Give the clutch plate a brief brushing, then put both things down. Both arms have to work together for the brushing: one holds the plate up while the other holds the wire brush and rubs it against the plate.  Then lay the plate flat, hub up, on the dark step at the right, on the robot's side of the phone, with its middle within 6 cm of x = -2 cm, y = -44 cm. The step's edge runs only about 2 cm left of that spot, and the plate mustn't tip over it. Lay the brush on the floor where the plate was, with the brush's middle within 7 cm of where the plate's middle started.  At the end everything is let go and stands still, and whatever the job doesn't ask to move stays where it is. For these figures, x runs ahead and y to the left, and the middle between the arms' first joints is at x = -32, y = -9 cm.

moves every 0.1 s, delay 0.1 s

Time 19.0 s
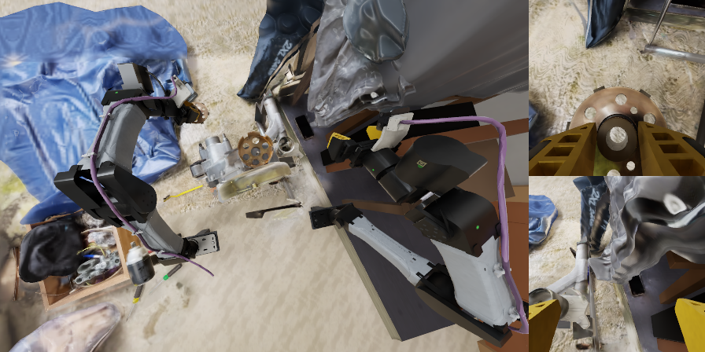C582 R564589289483554582598499521093 L444645331553574542562501421031

L501428476505497499490
L502421469505496499490
L501427473506497499490
L503416468508497499490
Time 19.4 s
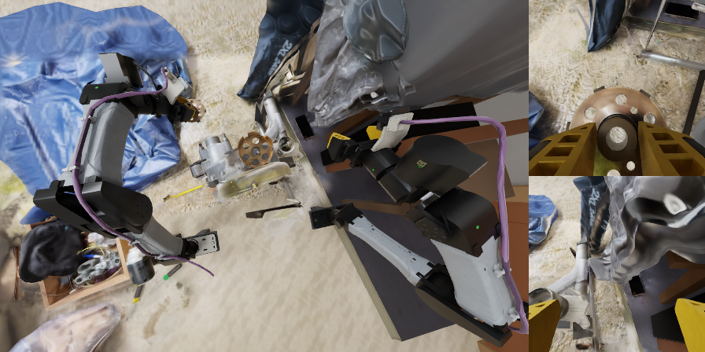C582 R564589289483554582598499521093 L444633326551574543564500423031

L503434475507498499490
L505432467506497499490
L507425460506497500490
L507433465507498500490
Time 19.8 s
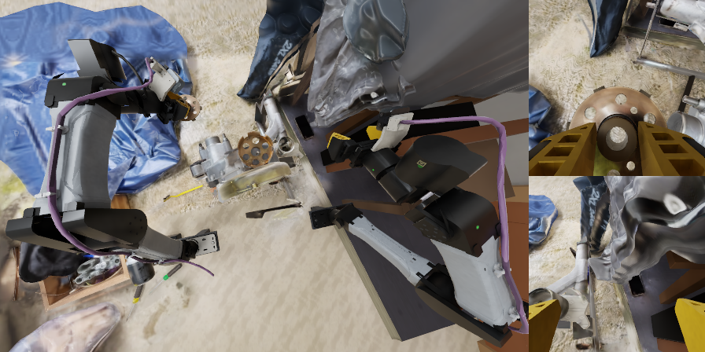C582 R564589289483554582598499521093 L445620320550574545566501425031

L511427459508498500490
L513427454507497500490
L510442461506498499490
L511443458506498499490
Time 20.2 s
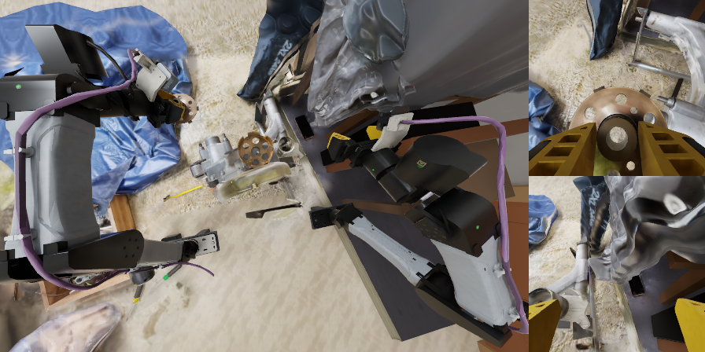C582 R564589289483554582598499521093 L448606311548574547568502427031

L511445456506497500490
L514446452505497500490
L516445448505498500490
L516449447505498499490
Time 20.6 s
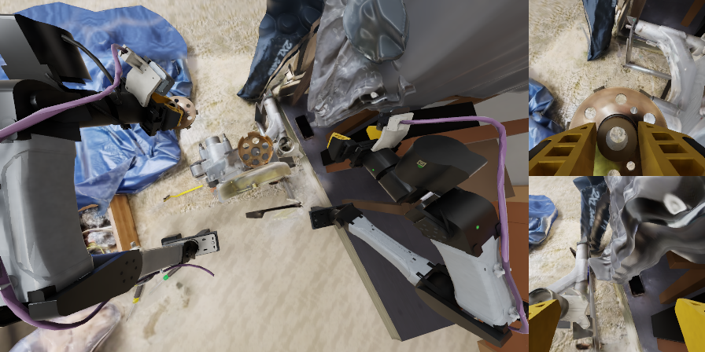C582 R564589289483554582598499521093 L451596302547574549570503428031

L514453448505497499490
L514457448505497500490
L515461447504497500490
L515465447504497500490
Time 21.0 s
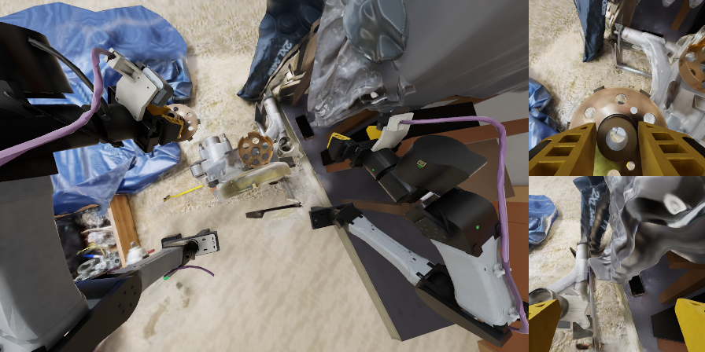C582 R564589289483554582598499521093 L457586290546574550571503429031

L514469446503497499490
L512472446503497500490
L512473447503497500490
L512476446504497500490
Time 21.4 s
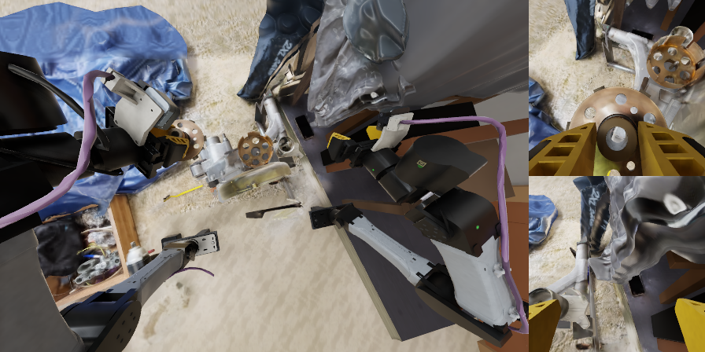C582 R564589289483554582598499521093 L463580277546575549571503430031

L511479445503497499490
L509481446503496499490
L508483447504496499490
L508486447504496499490
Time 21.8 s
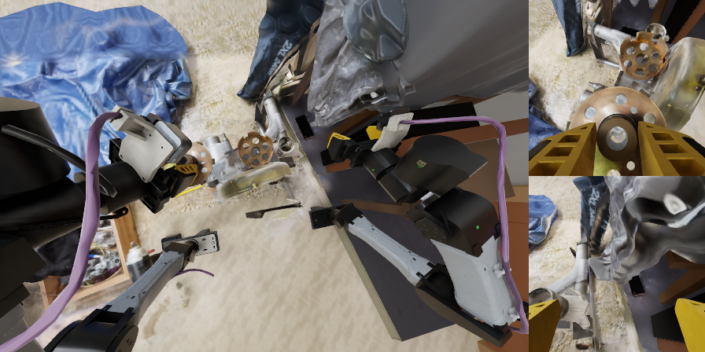C582 R564589289483554582598499521093 L469576263545576547571502429031

L506488449503496499490
L506490451503496499490
L505494453503496499490
L505497455503495499490
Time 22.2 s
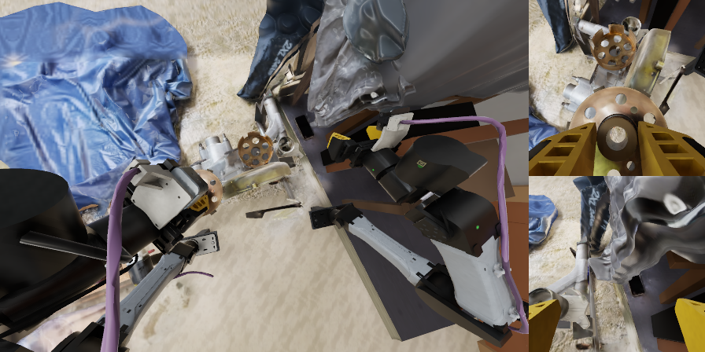C582 R564589289483554582598499521093 L475575248546577545569501427031

L503501457504494497490
L502503460504493496490
L500503465504492495490
L501505472505491493490
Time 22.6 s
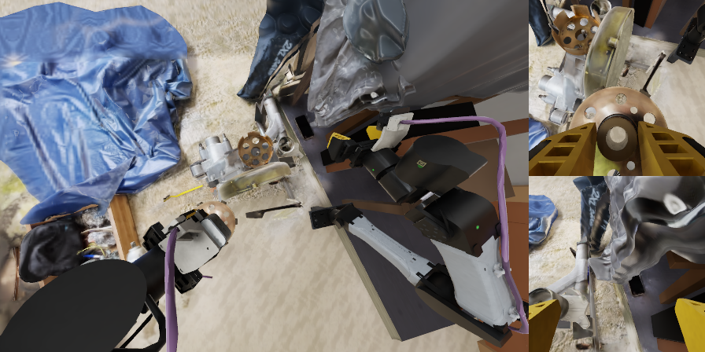C582 R564589289483554582598499521093 L481579232546580539565500424031

L502511477504489493490
L504514481504489492490
L508513487505488490490
L510513491506487488490
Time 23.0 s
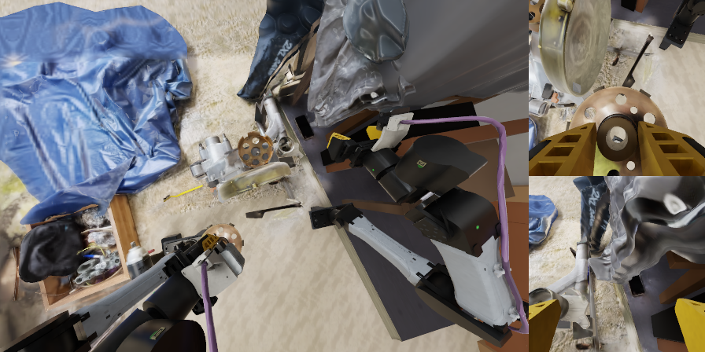C582 R564589289483554582598499521093 L485588219543583535563500423031

L511513492506487487490
L511514493505488486490
L512515494505488486490
L512516495505488486490
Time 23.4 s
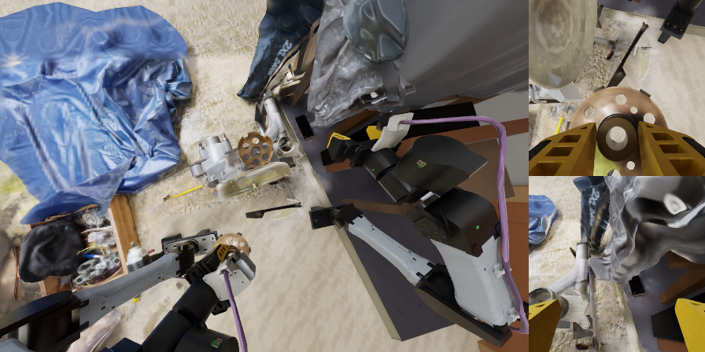C582 R564589289483554582598499521093 L489599211541584536565501424031

L512518495505489486490
L511520495505490486490
L510520495505490486490
L512520495505491486490
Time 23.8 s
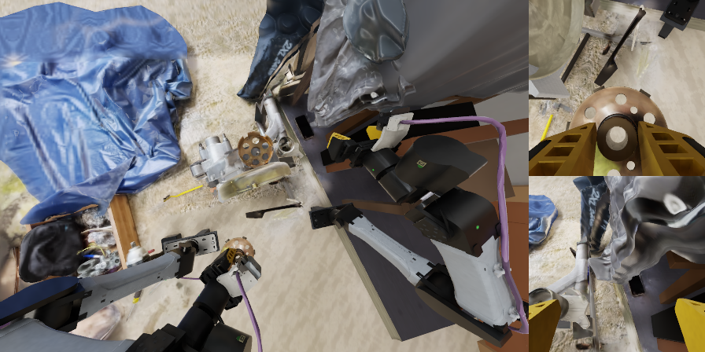C582 R564589289483554582598499521093 L492611205539584538567502426031

L514520495505491485490
L516521496505491486490
L517524495505491487490
L518525495506491487490
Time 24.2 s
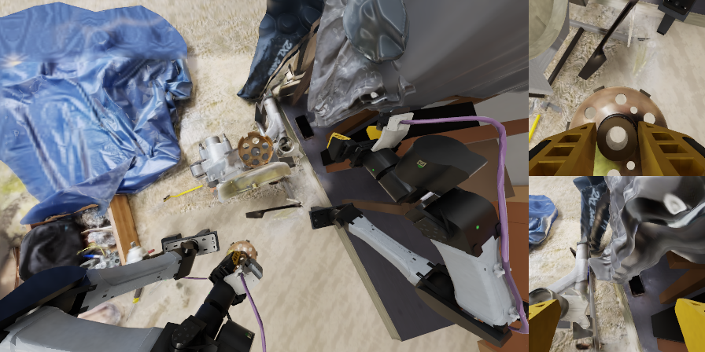C582 R564589289483554582598499521093 L494622199540582540569502427031

L518525495506492486490
L519525497506492486490
L520526498505492485490
L521526499505492485490
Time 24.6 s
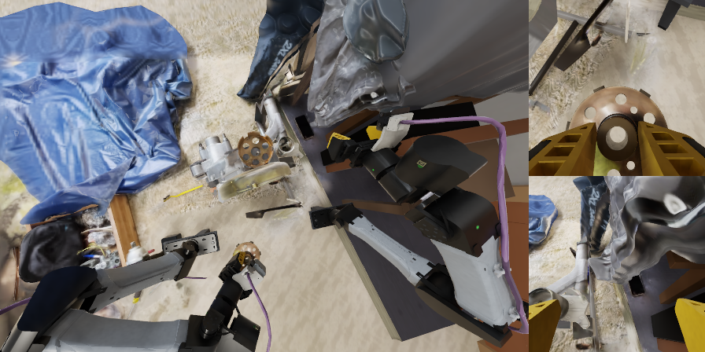C582 R564589289483554582598499521093 L498635194540581543571503429031

L521527500505493486490
L522526501505493486490
L522526503505493486490
L521527505505493486490
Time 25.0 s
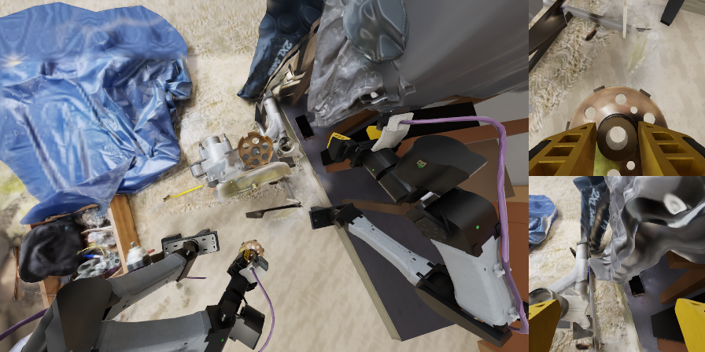C582 R564589289483554582598499521093 L502649191540579546573503432031

L521527508505493487490
L521527510505493487490
L520527513505492488490
L519527516505492488490
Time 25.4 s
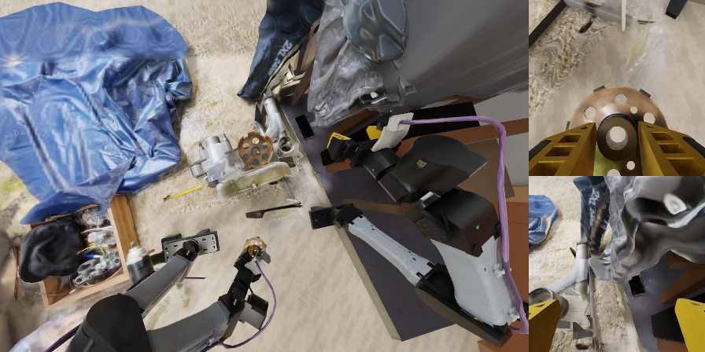C582 R564589289483554582598499521093 L506663190539578549576503435031

L518526519505492488490
L514526522505491488490
L512527522505492489490
L510526523506492489490
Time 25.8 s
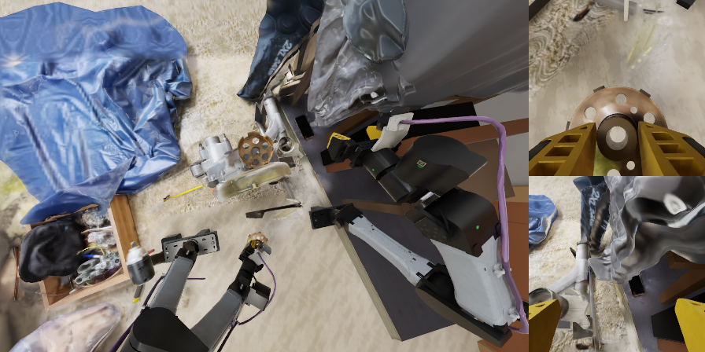C582 R564589289483554582598499521093 L508677191537577551579503439031

L508526523506492490490
L506526524506492490490
L504525524506493490490
L502522524506493490490
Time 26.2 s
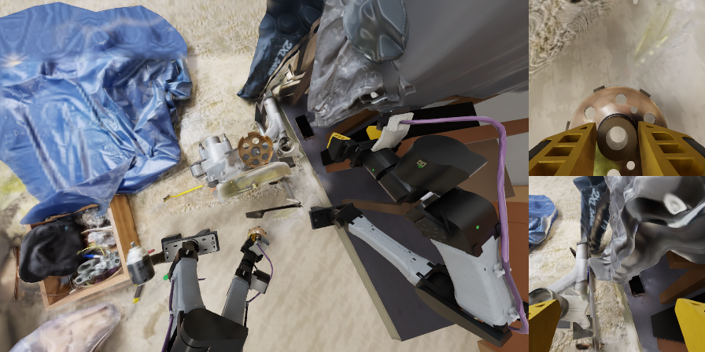C582 R564589289483554582598499521093 L508692194535577553582503442031

L501516522506494490490
L503509520506495490490
L504499518506495490490
L504496517507496492490
